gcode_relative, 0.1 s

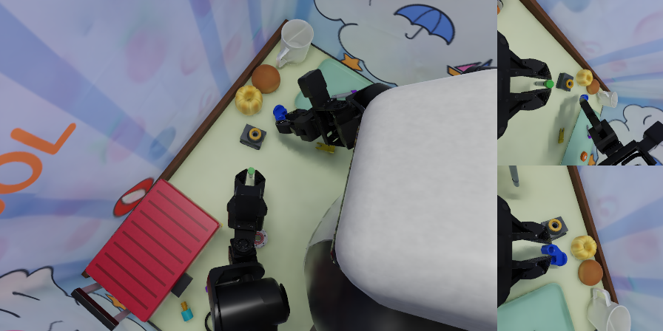R 290 -215 92, 57 -5 -82, -27 -95 -13, 25. L 272 -28 136, 39 -69 -60, -87 -49 0, 18. Camera 200 85 871, 12 -17 -98, -82 -58 0

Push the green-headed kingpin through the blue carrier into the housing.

T1 G91 G1 X3.8 Y1.8 Z3.6 A2.0 B3.3 C-0.8 S12.4
T2 G91 G1 X0.0 Y0.0 Z0.0 A0.0 B0.0 C0.0 S3.3
